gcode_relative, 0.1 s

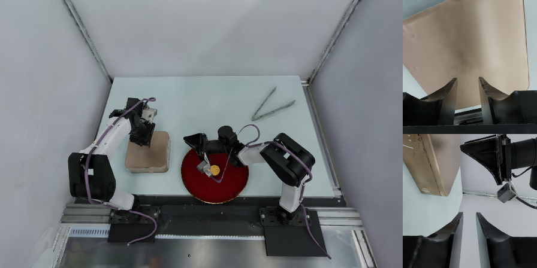R 278 93 142, 2 98 -17, -1 17 98, 18. L 283 281 107, 26 -8 -96, -27 -96 1, 30. Camera -169 6 959, 51 3 -86, 2 -100 -2

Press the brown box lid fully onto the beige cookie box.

T1 G91 G1 X0.0 Y0.0 Z0.0 A0.0 B0.0 C0.0 S17.9
T2 G91 G1 X-6.3 Y6.5 Z8.5 A-1.0 B-2.1 C-1.6 S29.6
